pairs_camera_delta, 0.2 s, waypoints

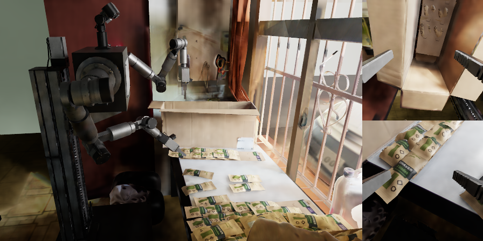R -11 167 1432, 58 52 62, 56 29 -77, 92. L 17 -157 1613, 1 94 33, 13 33 -94, 92. Camera 717, 0 -94 -34

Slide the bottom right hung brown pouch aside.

R: position x=-2 y=-6 z=+45 rotation rx=-0.5 ry=-1.9 rz=-0.7 | L: position x=+0 y=+0 z=+0 rotation rx=+0.0 ry=+0.1 rz=+0.0
